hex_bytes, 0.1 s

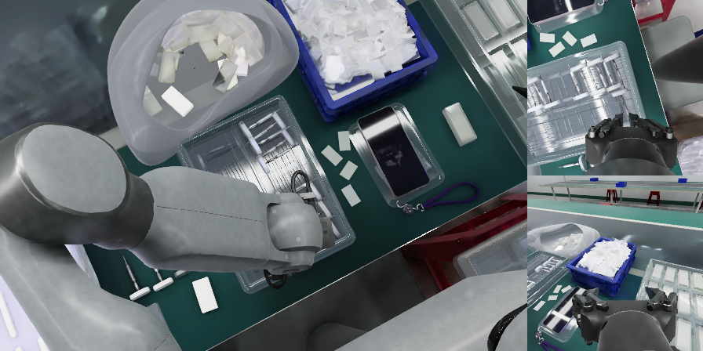R 428 928 371, -64 57 51, 62 0 78, 89. L 18 1063 83, 0 100 1, 18 1 -98, 14. Camera 1144, 0 98 20, 100 0 0

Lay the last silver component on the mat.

80080080080080080000081D81780B7E9806773D68
